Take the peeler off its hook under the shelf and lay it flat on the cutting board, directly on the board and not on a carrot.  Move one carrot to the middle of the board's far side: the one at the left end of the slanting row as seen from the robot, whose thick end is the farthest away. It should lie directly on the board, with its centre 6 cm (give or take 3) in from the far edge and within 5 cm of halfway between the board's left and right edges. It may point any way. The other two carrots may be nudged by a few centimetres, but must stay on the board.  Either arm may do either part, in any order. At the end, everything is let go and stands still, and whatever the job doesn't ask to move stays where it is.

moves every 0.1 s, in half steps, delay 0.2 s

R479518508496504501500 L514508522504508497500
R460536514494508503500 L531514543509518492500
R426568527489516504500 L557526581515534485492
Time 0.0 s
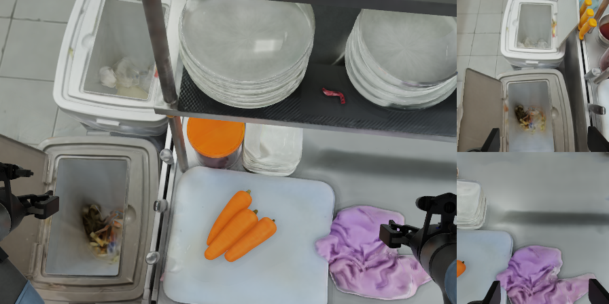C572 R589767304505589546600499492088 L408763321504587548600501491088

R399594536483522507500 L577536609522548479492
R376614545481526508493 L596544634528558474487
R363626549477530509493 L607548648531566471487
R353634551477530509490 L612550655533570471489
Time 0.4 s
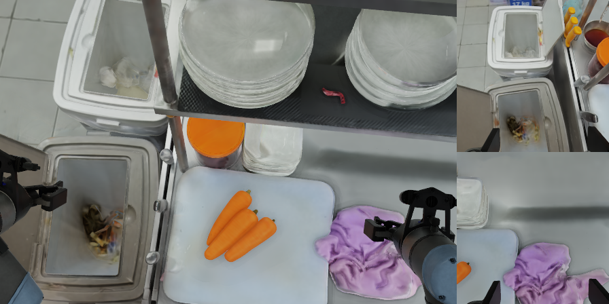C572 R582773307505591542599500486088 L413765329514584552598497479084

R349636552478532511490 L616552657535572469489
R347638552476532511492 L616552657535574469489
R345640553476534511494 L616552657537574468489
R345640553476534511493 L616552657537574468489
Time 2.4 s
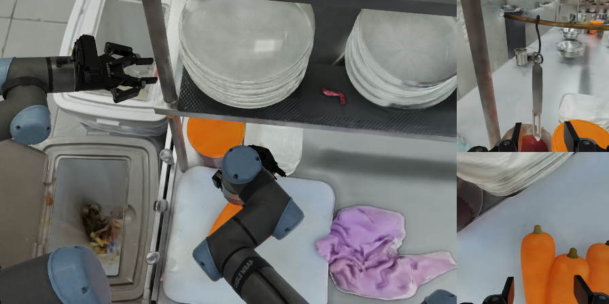C572 R508841334500600500577500436063 L462788397592534520522500402046

hold
hold
hold
hold
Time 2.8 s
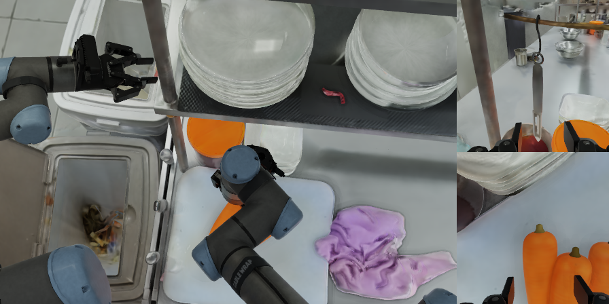C572 R508841334500600500576500435063 L462788397592534520522500402046

hold
R513512514 L519504504
R524526530 L539508511
R530540537 L558512515
R532548541 L571518521
R525552532 L573518520500500498495
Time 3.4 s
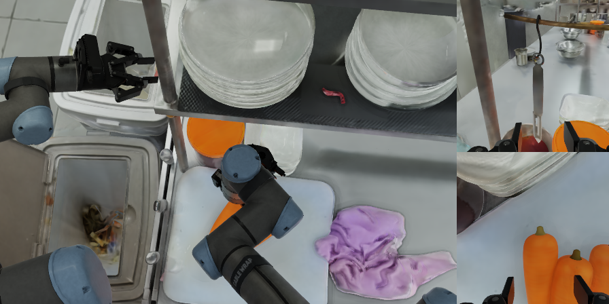C572 R508842335500600500576500436063 L464788397592534521522500402046

R519552523 L573516520500500498495
R511552514 L567512517500500498494
R509554506 L560510515
R506552501 L551508512
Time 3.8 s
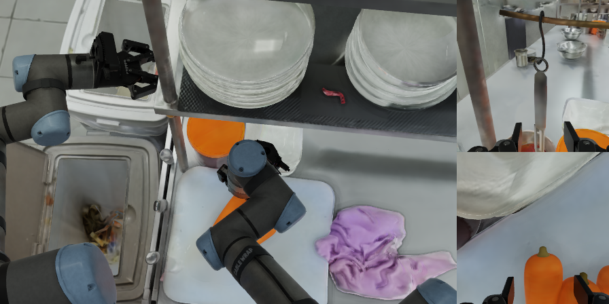C572 R511848339500600501576501436063 L472789400592534521522500402044

R504552499 L547506511
R504546499 L538504509
R504542499 L532504508
R502528500500500498460 L522502506500500500460
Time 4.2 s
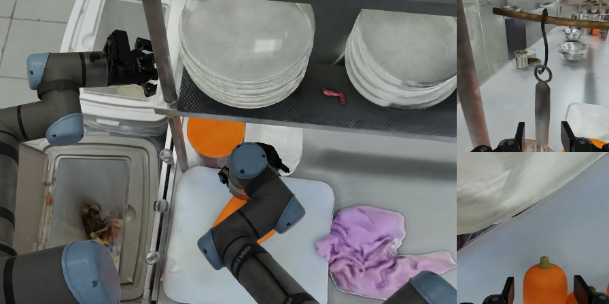C572 R512854340500600501576501436063 L478790401592534521522500402040

R502514500500500498460 L513502506500500500460
R502506500500500500460 L507500503500500500460
R502500500 L505500503
R502500500498500500460 L502500502500500500474
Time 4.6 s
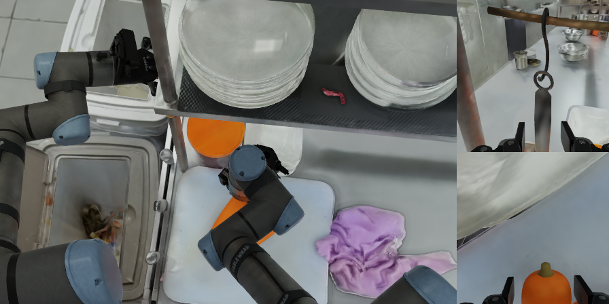C572 R512857340500600500576500436058 L481790402592534521522500403033

R502500500498500500460 L502502502500500500481
R502500500498500500460 L500502502500500502481
R502500500500500500460 L500502502500500500481
hold
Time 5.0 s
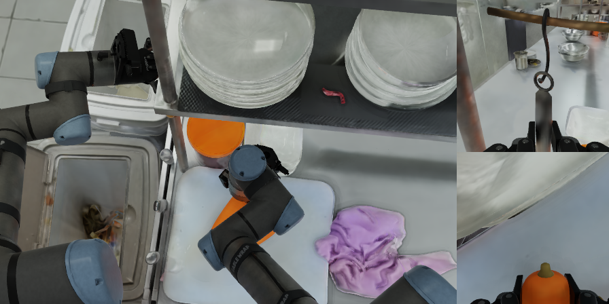C572 R512857340500600500577500436045 L482790402592534521522500403019

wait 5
R500476502500508500490 L500496498
R498452502502518500490 L500492498
R509446502502534500490 L500488498
R519446502504548501490 L498486498
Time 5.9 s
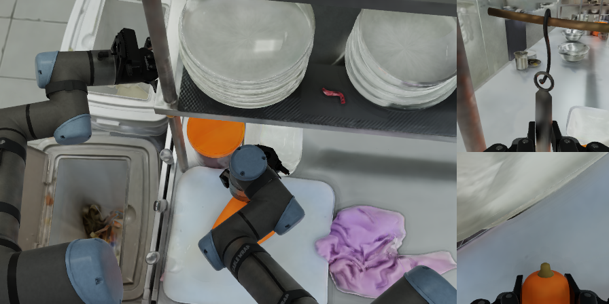C572 R512857340500600500576500435045 L482790402592534521522500403019

R539460501504566501490 L493486497
R555474499506578501490 L489486498
R567486497506588501490 L484490499
R573492498507594503490 L478492500
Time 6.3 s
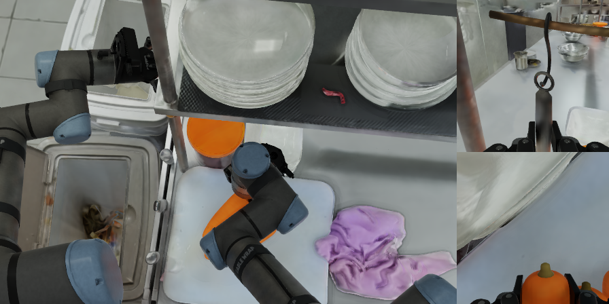C572 R514851340500600502563501422045 L482790402592534521522499403019

R575494498509598502490 L474492501
R577496497509598502490 L470492502
R575496498509596502490 L468492502
R575496498507594503490 L468492502
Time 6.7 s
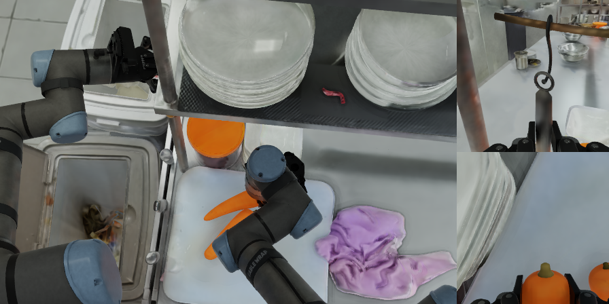C572 R522850340500600504530504405045 L480789402592534521522499403019

R565504497507584503490 L466492503
R555510497507574503490 L466490503
R538526499504556501490 L470490502
R524540499504542501490 L474490501
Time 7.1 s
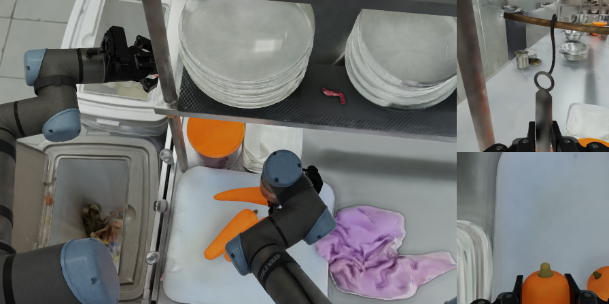C572 R531850339502600507492507401045 L476789403592534521522499402019

R514544499502528500490 L482492500
R508544500500516500490 L487492498
R504532499500510500490 L492494500
R502520500 L496494499
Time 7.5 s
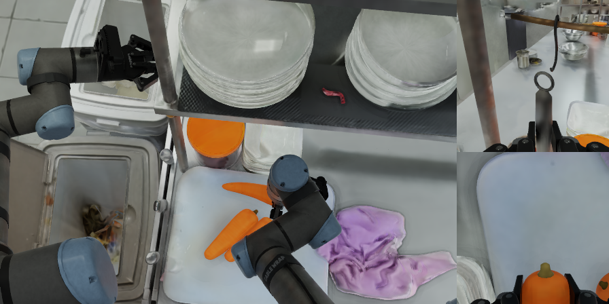C572 R535853339503600508472509404045 L473789403592534521522499402019

R500512500 L496494499
R500506500 L498494498
L498494498
L500496500
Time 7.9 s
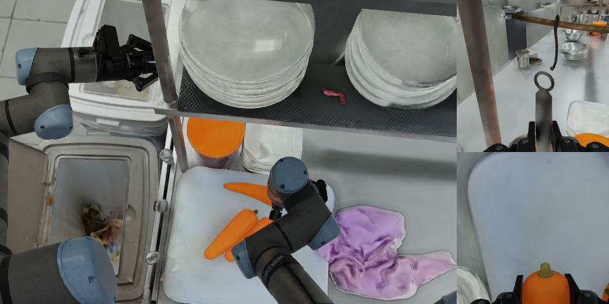C572 R535856339503600508469509405045 L472788403592534521522499402019

L500498500
hold
hold
hold
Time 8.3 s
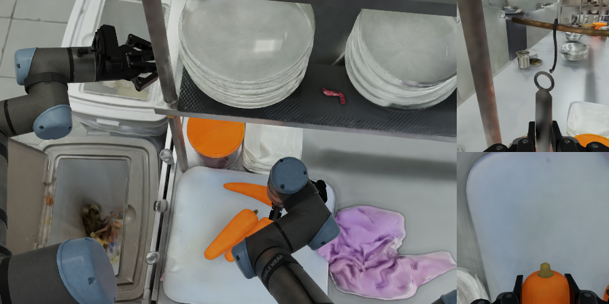C572 R535857339503600508469509405045 L472788403592534521522500403019

R500498500500500500515 L475500487497498505490
R500498500500500500515 L448500472495496507490
R500498500500500500515 L407502443490494512490
R500498500500500500515 L378504416487492517490
R500466498500500500515 L378512377482488524490
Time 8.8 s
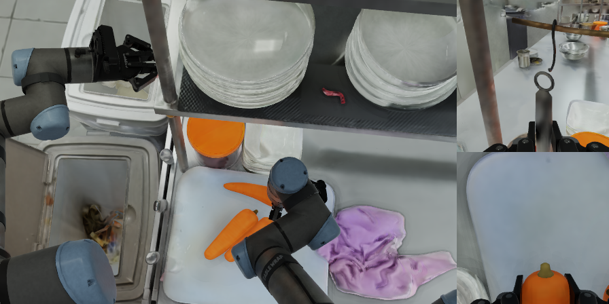C572 R535857339503600508469509405045 L469787402591535521523499403019

R497436496 L390520344477484529490
R519406482500492498500 L417528317474480534490
R542388467497486496500 L440536298473478538490
R585386445495472493500 L461544290469476541490
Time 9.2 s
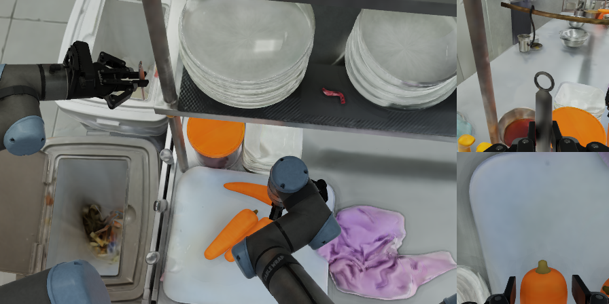C572 R535854339503600508469509405060 L456788389587544523528496404019

R624390427492460489500 L476548285468474545490
R654396413491452487500 L501560288463472550490
R674402403489446486500 L520570290458468557490
R680406399489444484500 L550582311453464562490
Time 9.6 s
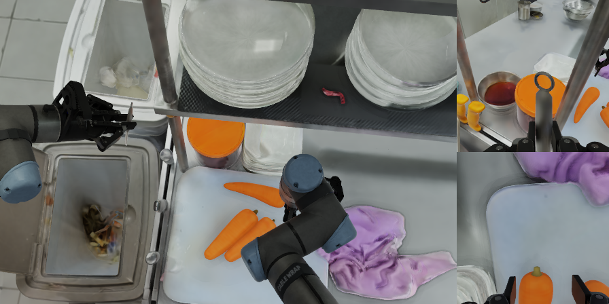C572 R544840334505600507479508403060 L450792364576561524538490408019

R682408397489444484500 L576590328450460567490
R659420408489452486500 L597594350449458571490
R639432420491458487500 L611596368447456574490
R597454442492470491500 L619598381450458575490
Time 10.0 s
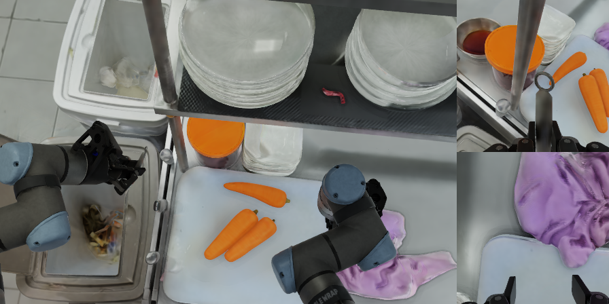C572 R565828322510599504502504400060 L455801341555582519553484417019

R562472463495482495500 L623600388450458575490
R535486479497490496500 L613614411455462570490
R516494489 L602626429459466563490
R507498495 L581642456466472554490
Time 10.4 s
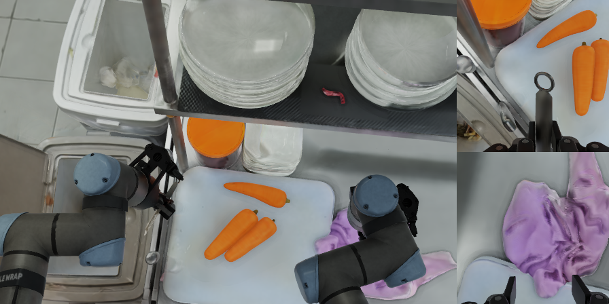C572 R578822315513599503516501401060 L469813326525597505571485432019

R504500497 L563654479472476544490
L545662499476480535490
L531666514481484530490
L521656522484488523490
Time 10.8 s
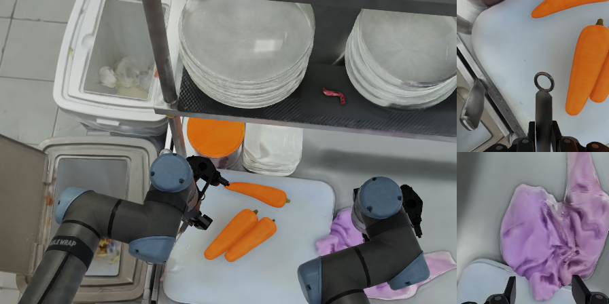C572 R579821314514599503517500401060 L480829320502600492582493443019

L515646524486490521490
L510618518491492514490
L507594513494496509490
L504568507495498505490
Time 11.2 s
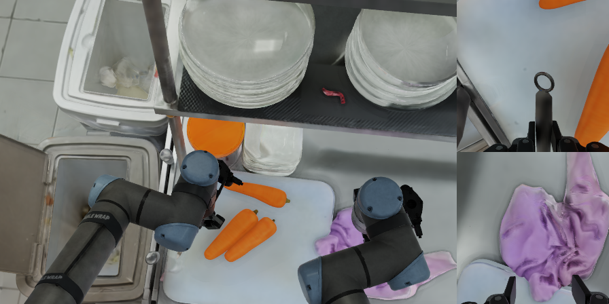C572 R580821314514599502517500401060 L483848322492599485586498448019

L503548504
L500532500
L500520498
L500512498
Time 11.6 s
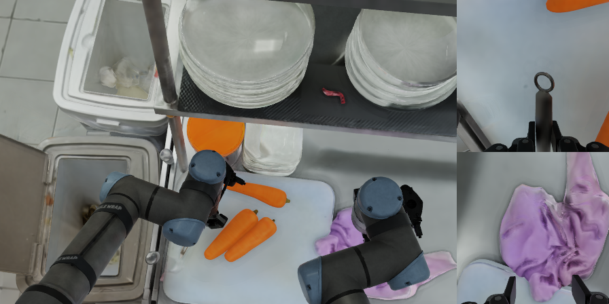C572 R580821314514599502517500401060 L484857324490598482586500450019

L499508496
L499506496
L499504496
hold
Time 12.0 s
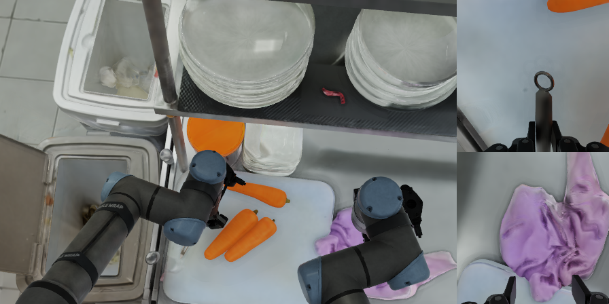C572 R579821314514599502517500401060 L484858324490598482586500450019

hold
hold
hold
L500500500500500500518
L500498502500500500518
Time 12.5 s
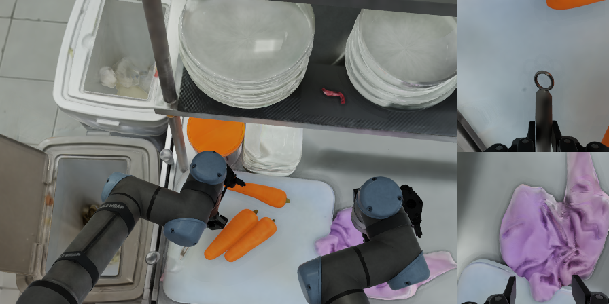C572 R579821314514599502517500401060 L484859323490598482586500450019

L500498502500500500518
L500498502502500500518
L498470500502500500511
L497442496
